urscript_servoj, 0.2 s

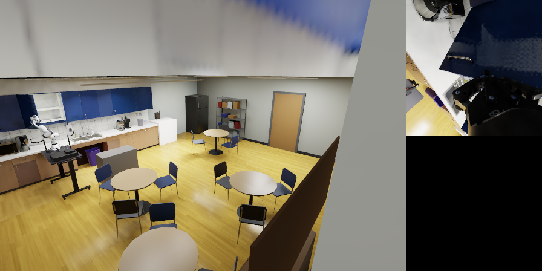R joints -16 -81 26 -126 11 108 107, 239 176 778, 85 -21 -49, 47 -11 87, 0. Camera -5856 957 1906, 64 -71 -30, -74 -67 0
servoj([-0.2855, -1.4146, 0.4503, -2.1991, 0.1992, 1.8873, 1.8737])
rq_move(255)

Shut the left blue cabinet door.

servoj([-0.2962, -1.3521, 0.4104, -2.2266, 0.1818, 1.9451, 1.8391])
rq_move(254)
